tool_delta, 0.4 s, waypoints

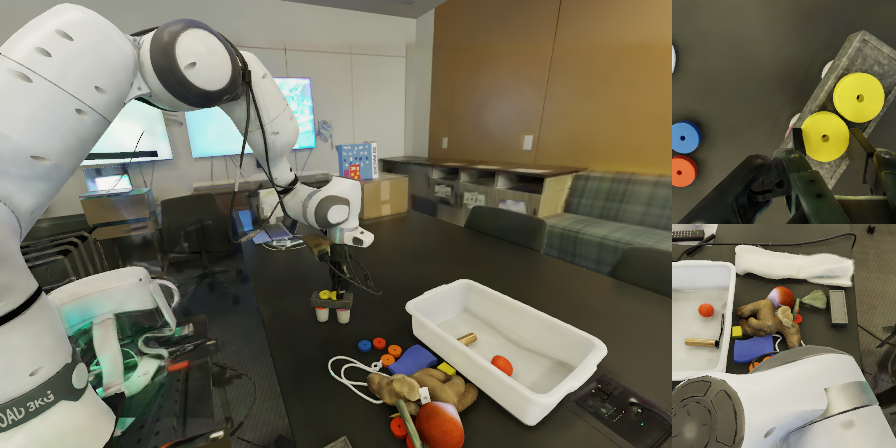R -19 450 730, -13 99 -3, -34 -2 94, 33. Camera 553, -2 30 95, 100 5 0

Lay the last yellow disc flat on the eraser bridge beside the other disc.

R495502502502499503467
